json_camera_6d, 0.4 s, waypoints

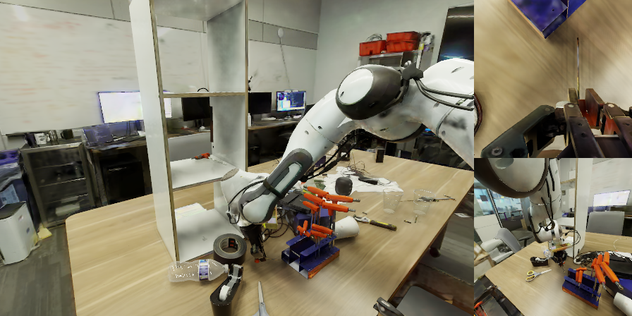R 93 359 841, 35 89 30, -13 36 -92, 11. Camera 627, -1 -96 -29
{"arm": {"position": [0.093, 0.359, 0.841], "rotation": [0.929, -0.282, -0.239, -0.129, 0.360, -0.924], "gripper": 0.011}}

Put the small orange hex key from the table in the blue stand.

{"arm": {"position": [0.096, 0.319, 0.826], "rotation": [0.871, -0.246, -0.426, -0.281, 0.462, -0.841], "gripper": 0.000}}
